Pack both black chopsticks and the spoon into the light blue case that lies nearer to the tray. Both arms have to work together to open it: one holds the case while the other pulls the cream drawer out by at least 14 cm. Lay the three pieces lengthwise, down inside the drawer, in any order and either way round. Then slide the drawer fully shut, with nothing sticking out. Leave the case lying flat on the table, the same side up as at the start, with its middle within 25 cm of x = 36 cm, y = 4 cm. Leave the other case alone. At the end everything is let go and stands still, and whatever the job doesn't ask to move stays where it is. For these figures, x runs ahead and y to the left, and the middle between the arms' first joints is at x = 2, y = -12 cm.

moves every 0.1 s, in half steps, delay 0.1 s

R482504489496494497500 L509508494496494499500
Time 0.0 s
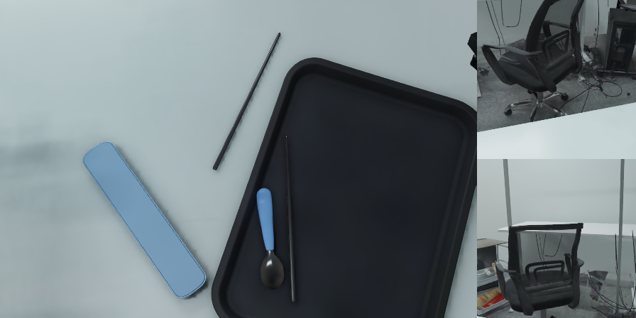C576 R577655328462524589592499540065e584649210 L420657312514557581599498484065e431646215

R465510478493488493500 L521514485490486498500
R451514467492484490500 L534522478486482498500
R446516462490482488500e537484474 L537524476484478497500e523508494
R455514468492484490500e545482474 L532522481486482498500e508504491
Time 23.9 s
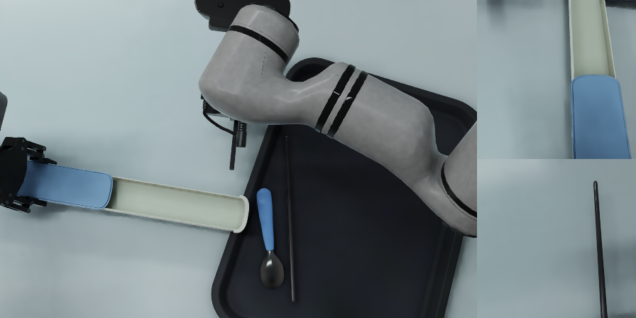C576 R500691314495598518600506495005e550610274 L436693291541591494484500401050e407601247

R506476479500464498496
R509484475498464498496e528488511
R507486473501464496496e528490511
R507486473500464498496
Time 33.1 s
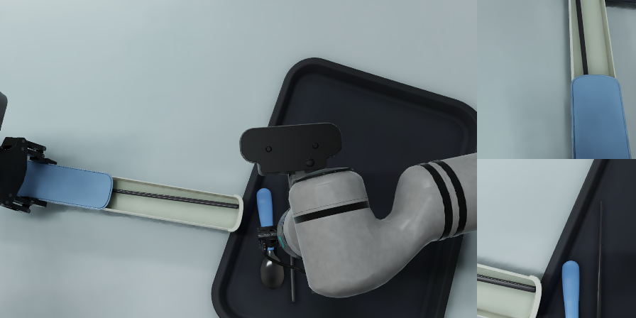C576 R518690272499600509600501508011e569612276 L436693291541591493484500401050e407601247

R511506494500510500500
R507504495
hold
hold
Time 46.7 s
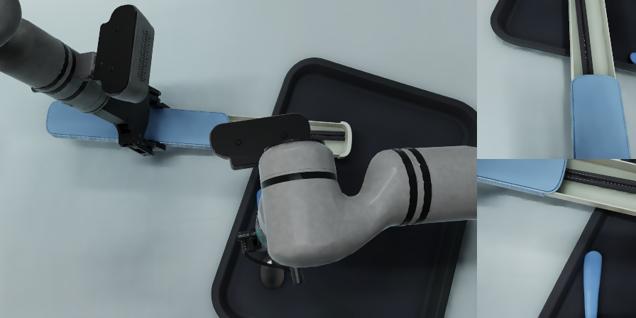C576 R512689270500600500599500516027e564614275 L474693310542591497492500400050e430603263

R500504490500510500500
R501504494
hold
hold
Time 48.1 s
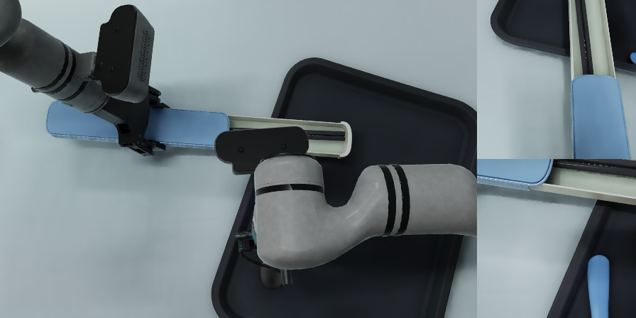C576 R511701271500600501600500509027e564620272 L474693310542591497492500400050e430603263

R500514500
R500514500
R500514500e501494504
R500510500e501490506
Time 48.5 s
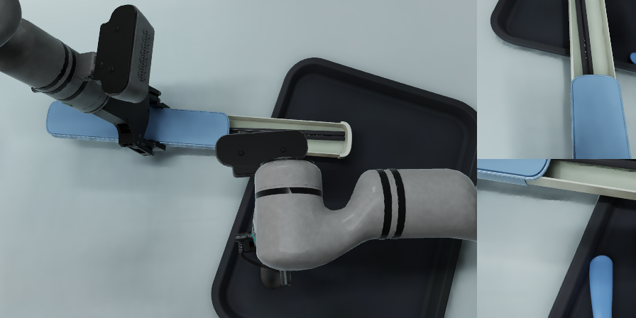C576 R511704271500600501600500509027e564621271 L474693310542591497492500400050e430603263

R499504504
R501504504
R501504504500502500474
R501502504500502500474
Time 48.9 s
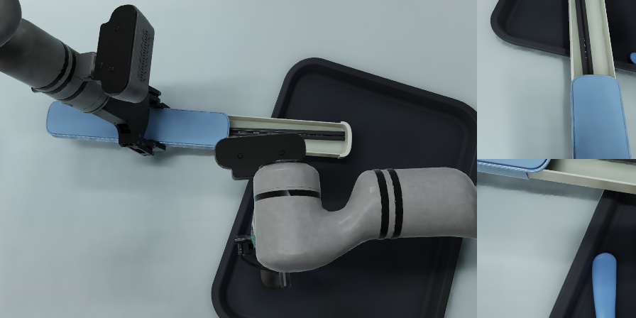C576 R511705270500600500600500509022e564620272 L474693310542591497492500400050e430603263

R502500502500500500485
R502500502500500500488
R502500502500500500488
R502500502500500500488
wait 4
R500474500
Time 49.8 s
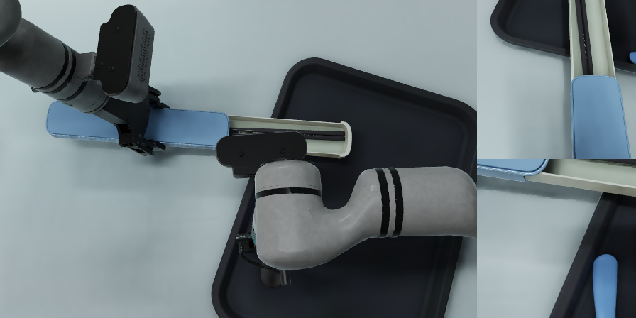C576 R511706271500600500600500509013e564620272 L474693310542591497492500400050e430603263

R500448500
R500444502502484500490
R502450502502468500490
R501454506500464500490
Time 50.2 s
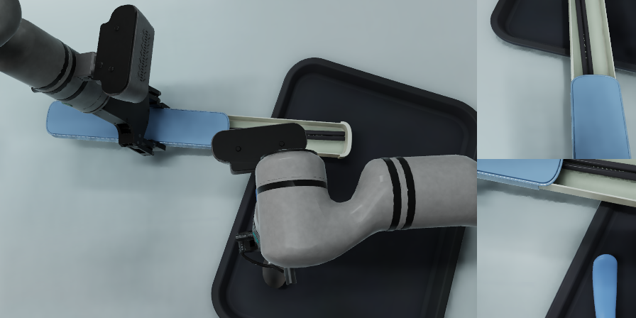C576 R511697271499600500599501517013e564616274 L474693310542591497492500400050e430603263

R502456511500464498490
R506464521502464498490
R508472532502462500490
R511482541500464500490
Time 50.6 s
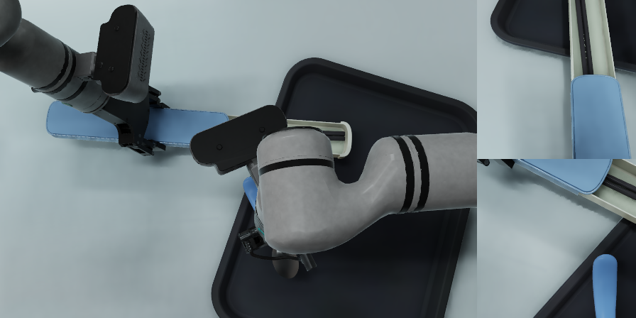C576 R512689273500600500590500545013e564610277 L474693310542591497492500400050e430603263

R511490543500466500490
R511492543502466500490
R511492543502464500490
R511492543500464500490
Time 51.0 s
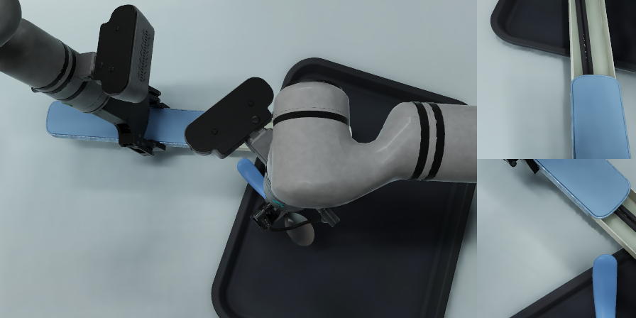C576 R514687282500600500573500568013e567606278 L474693310542591497492500400050e430603263

R511492543500466500490
R511492543500466500490
R511494543500464500490
R509496542502464500490
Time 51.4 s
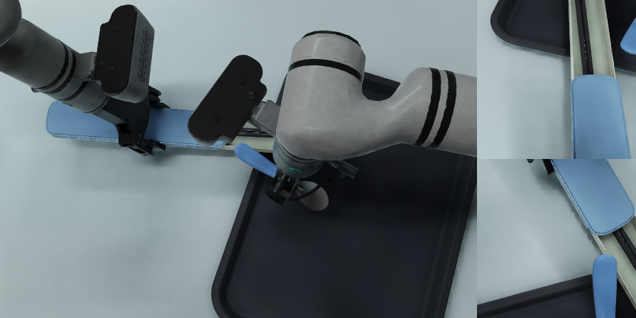C576 R517686291500600500551500586013e568603279 L474693310542591497492500400050e430603263

R509496540502466500490
R509500538500468500490
R508504534500472500490
R506504525500478500490
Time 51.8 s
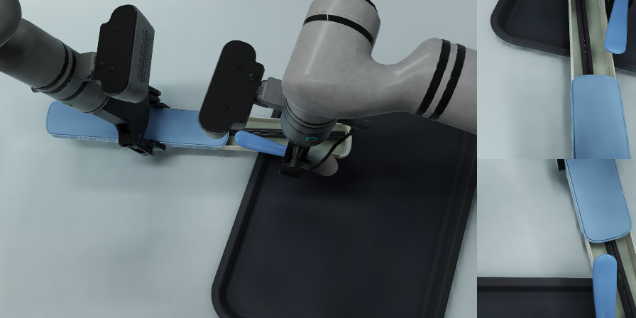C576 R519686299500600500527500596013e568601279 L474693310542591497492500400050e430603263

R505504519500484500490
R503504515500488500490
R502504513500490500490
R500506510500490500490
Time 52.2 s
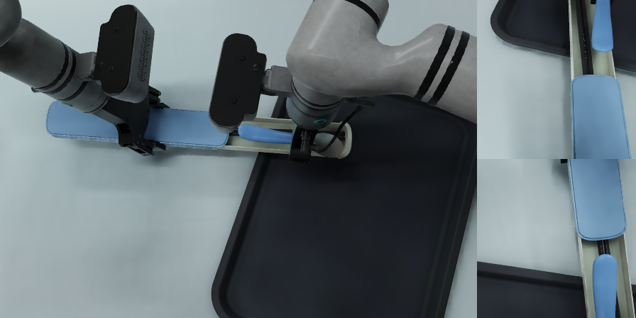C576 R521686303500600501516499599013e568601279 L474693310542591497492500400050e430603263

R498506510500490500490
R500506510500490500490
R499504506500492500490
hold
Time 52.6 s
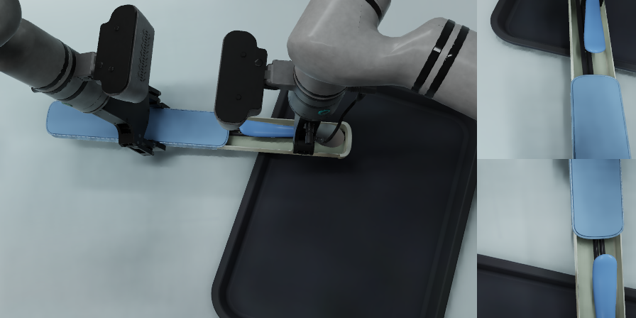C576 R521687306500600501509499600013e567601279 L474693310542591497492500400050e430603263

R496500497
hold
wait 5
R500510500
R500516500500498500490
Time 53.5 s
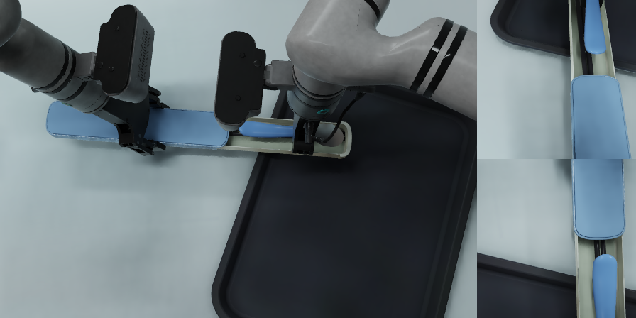C576 R521688306500600501508499600013e567601279 L474693310542591497492500400050e430603263

R502516502
R502514502
R500516500
R500512500
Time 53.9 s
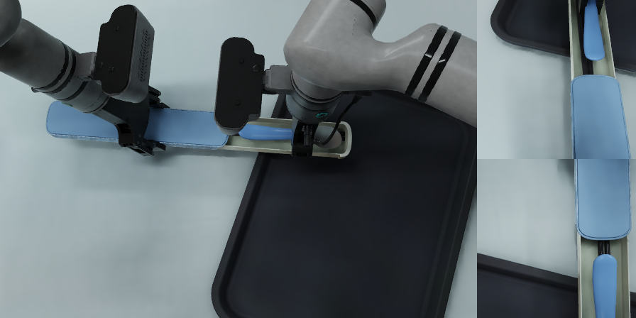C576 R521691306500600501507499600013e566602279 L474693310542591497492500400050e430603263

R502510498
R503510496
R501508496
hold
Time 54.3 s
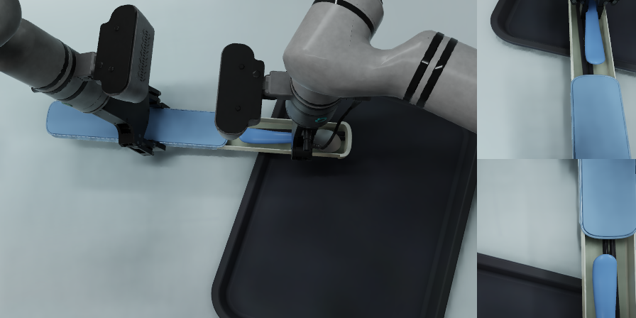C576 R521693305500600501507499600013e566603279 L474693310542591497492500400050e430603263

R502500502500500500514
R502500502500500500506
hold
hold
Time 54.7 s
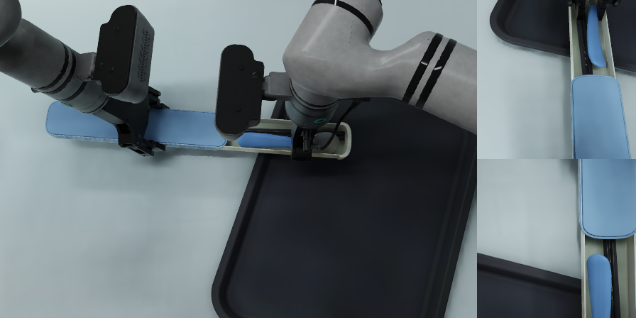C576 R521693305500600501507499600020e566604279 L474693310542591496492500400050e430603263

hold
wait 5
R504478503
R507454507499500504500
R533460506501500514500
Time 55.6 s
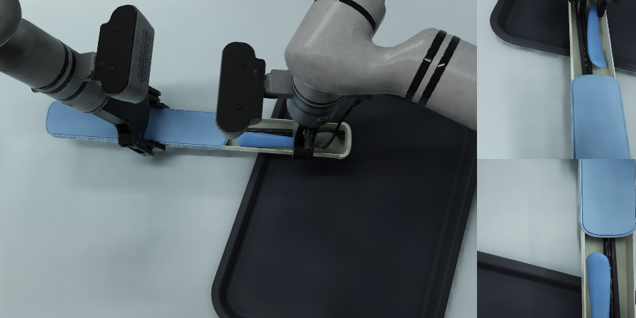C576 R521690305499600500507500600019e569603278 L474693310542591497492500400050e430603263

R562480503504500523500
R579492502502504521500
R575496501502504521500
R569498500502504523500
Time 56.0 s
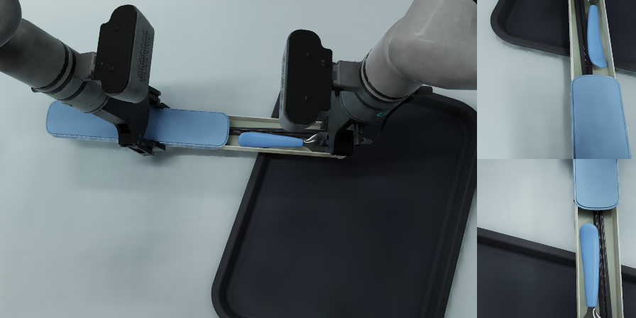C576 R531686305484599501505499600019e588603275 L474693310542591497492500400050e430603263

R565502499501504518500
R547500498500504512500
R527512497500504510500
R514522500501502508500
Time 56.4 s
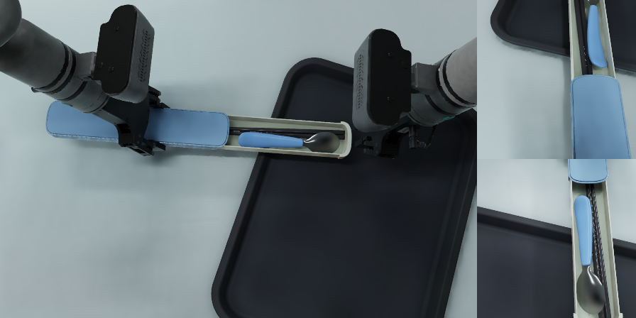C576 R542686305472596502507500600019e603605268 L474693310542591497492500400050e430603263

R513524498
R506520499501500504500
R504516499501500504500e506520487
R504514499499500504500
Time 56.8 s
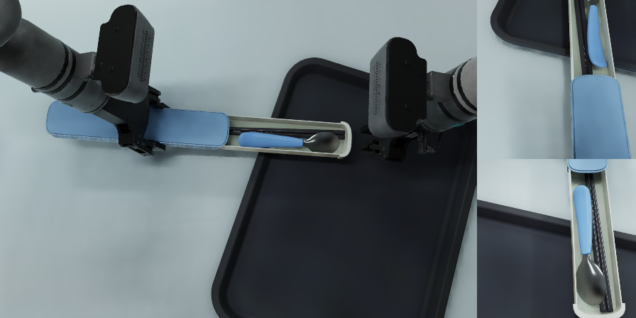C576 R544690305469595503507499600019e606608264 L474693310542591497492500400050e430603263

R504516499499500504500
R504516499
R502512498499502504500
R500506500
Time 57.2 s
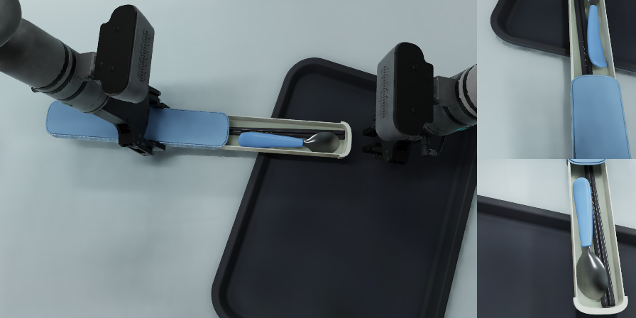C576 R545693305466594503508499600019e607610262 L474693310542591497492500400050e430603263

hold
hold
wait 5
R486500500
R471500501
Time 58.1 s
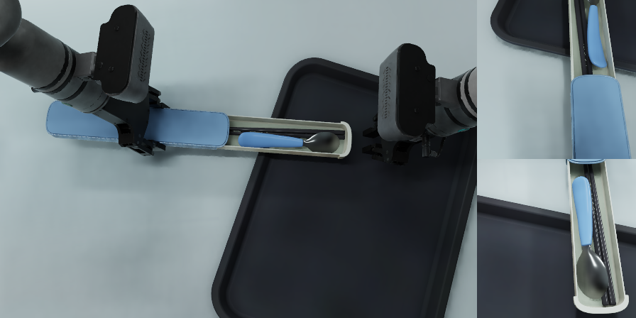C576 R545693305466594503508500600019e607611262 L474693310542591497492500400050e430603263

R461500503
R457500504
R444500504
R432500504
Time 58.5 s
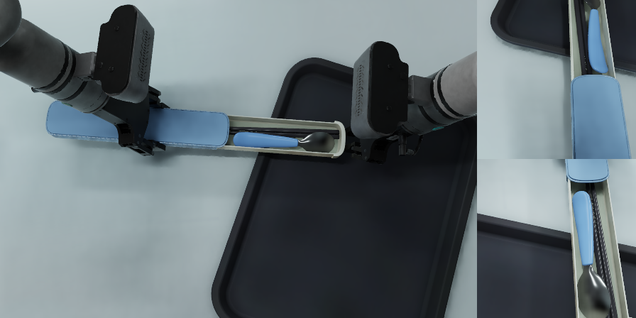C576 R537694305466594503509500600019e602612265 L474693310542591497492500400050e430603263

R436498505
R436498505
R430500506
R437500503
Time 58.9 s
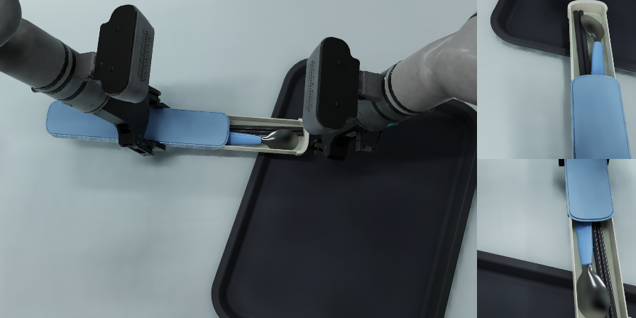C576 R524693307466594503509500600019e593613270 L474693310542591497492500400050e430603263

R437498503
R437500503
R437498503
R463500502
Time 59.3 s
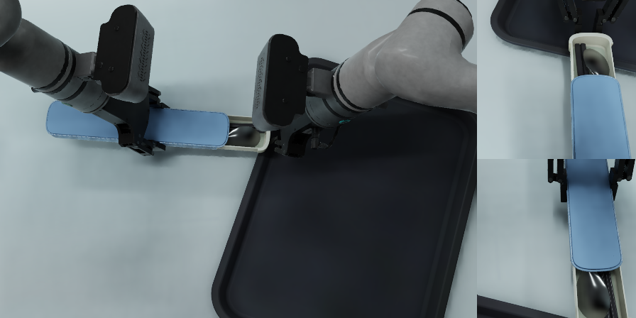C576 R512693307466594503508500600019e583613274 L474693310542591497492500400050e430603263

R471500501
R473500501
R469498501
R475500502
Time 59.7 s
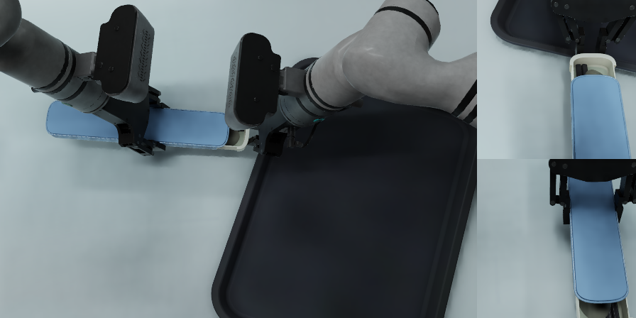C576 R505693308465594503508500600019e577612275 L474693310542591497492500400050e430603263

R479500502
R484500501
R484500501
R486500501
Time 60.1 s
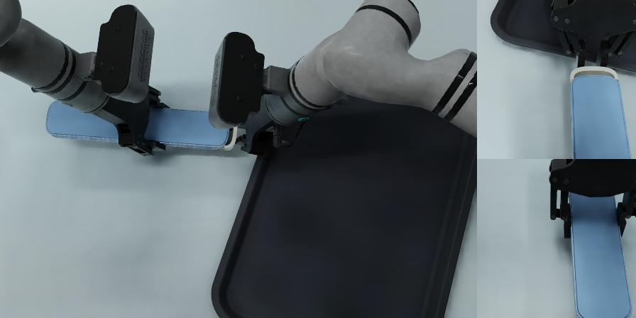C576 R501693308466594503508500600019e573612276 L474693310542591497492500400050e430603263

R484500501
R488500500
R494498501
hold
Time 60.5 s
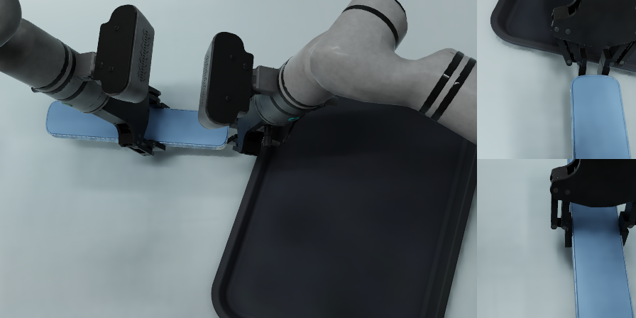C576 R499693308466594503508500600019e571612276 L474693310542591497492500400050e430603263

Re499508496
Re499508496
hold
hold
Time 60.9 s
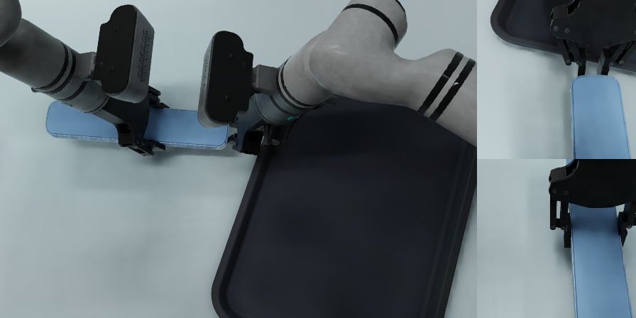C576 R499693308466594503508500600019e571613276 L474693310542591497492500400050e430603263

hold
hold
R529496497
R560494494
R573496501
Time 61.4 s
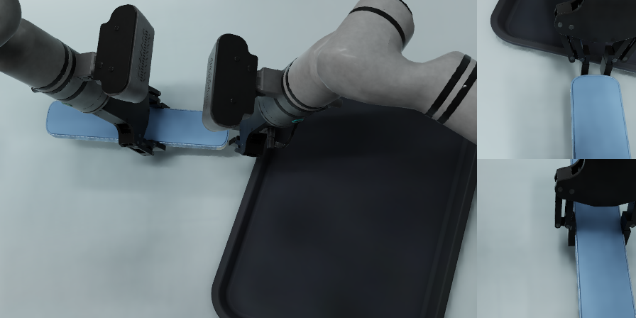C576 R502693307465594503507500600019e574613275 L474693310542591497492500400050e430603263

R571484502 L499514494500494500490
R567470498 L500526488500488500490
R563470501 L492528486500488500490
R563468501 L491534496500494500490
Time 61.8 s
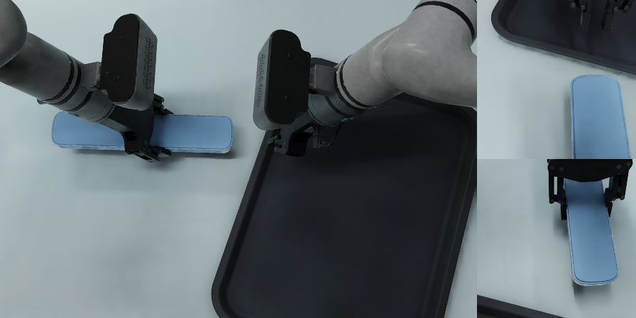C576 R514688306465594503508500600019e586612273 L476696308543590499498500400050e428605262

R563466499 L492542501
R561468501 L500542498
R538482501 L503524496
R531484499 L502510498
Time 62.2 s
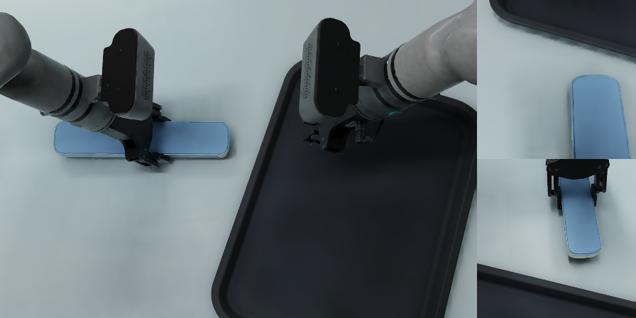C576 R524682306465594503508500600019e595609271 L474703308543590499499500400050e429608261

R531484497 L500504500
R534484502
R528488501
R522490500 L498504500
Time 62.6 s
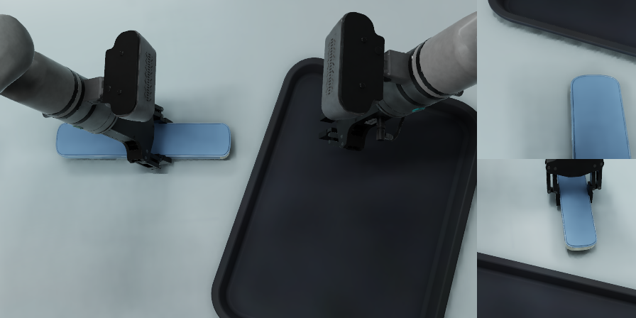C576 R529679306465594503508500600019e598607270 L475703308543590499499499400050e430609261

R518492499
R516492499
R516492499
R518492499
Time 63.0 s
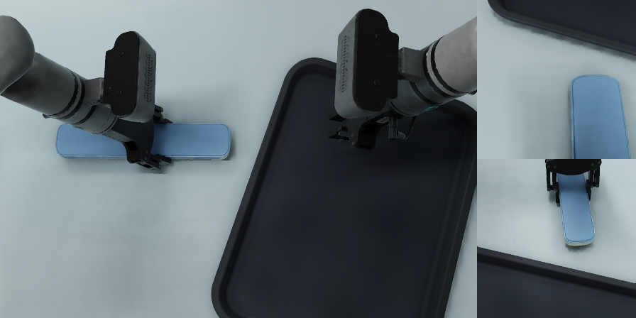C576 R532677305465594503508500600019e600606269 L475704308543590499499499400050e430609261

R518494501
R512498500 L500502500500500500515
R508500501 L500500500500500500515
R506500501 L500500500500500500513
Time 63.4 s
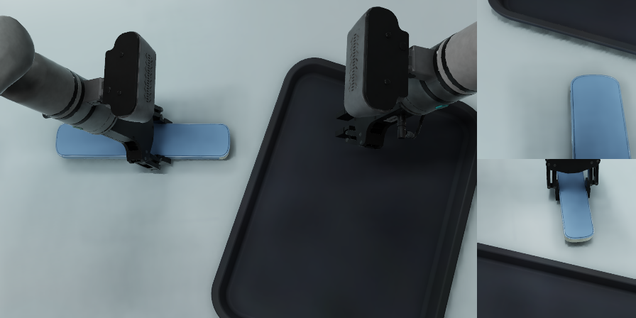C576 R533676305465594503508500600019e602605269 L474704308543590499499500400056e430609261

R506500501
R506500501
R506500501
hold
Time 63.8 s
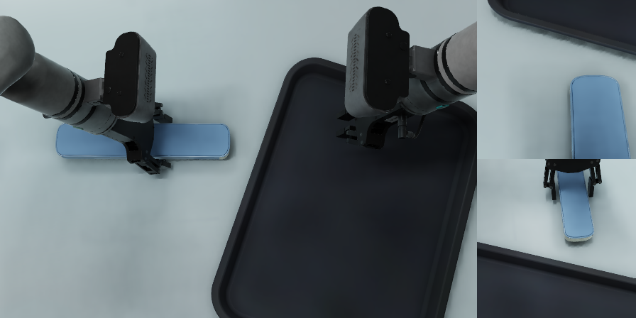C576 R534676305465594503508500600019e602605269 L475704308543590499499500400063e429609261

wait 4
L490476500
L478452500
L459422503
L449402503
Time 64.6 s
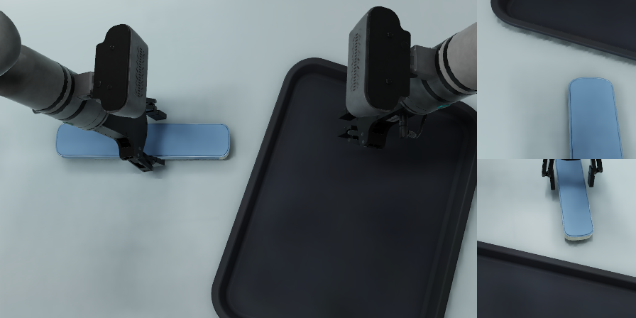C576 R534676305465594503508500600019e602605269 L472697308543590499499499400063e426605260

L455412504
L467432504
L484466499
L496488501
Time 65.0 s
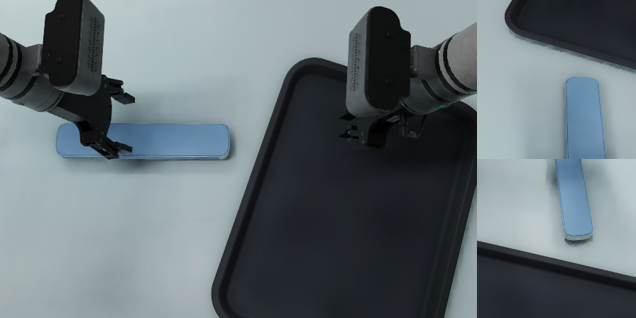C576 R534676305465594503508500600019e602605269 L464682308543590500499500400063e419596258

L501498496
hold
hold
hold
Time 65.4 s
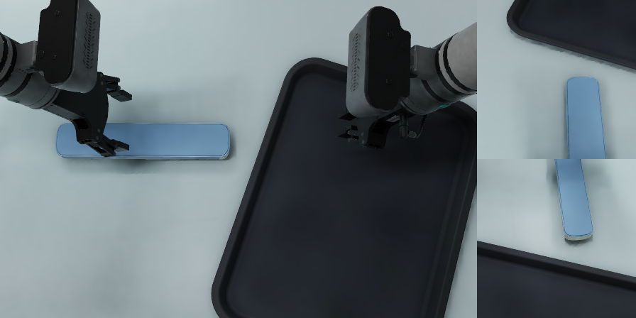C576 R534676305465594503508500600019e602605269 L464681308543590500499500400063e419596258

hold
hold
hold
hold
